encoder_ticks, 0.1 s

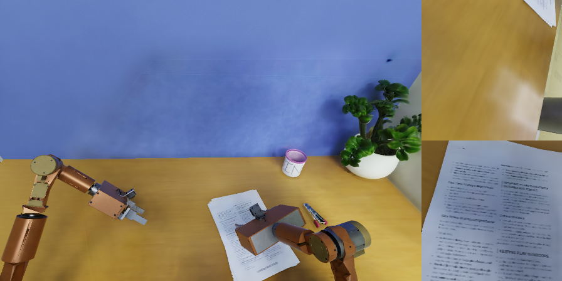R joints 126 -107 -92 -119 -7 93 -12, 552 -127 109, 63 25 -74, 46 -88 9, 84. L joints 38 93 -98 -98 -57 113 7, 567 216 106, -11 -75 -65, -72 -39 58, 84. Base. Camera 208 1 677, 80 0 -61, 0 -100 1
3484,830,997,695,1973,3108,1909,84,2484,3105,927,938,1401,3331,2130,84,0,0,2048

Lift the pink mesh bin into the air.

3484,829,997,695,1973,3108,1909,84,2484,3105,928,938,1401,3331,2130,84,10,3,2048
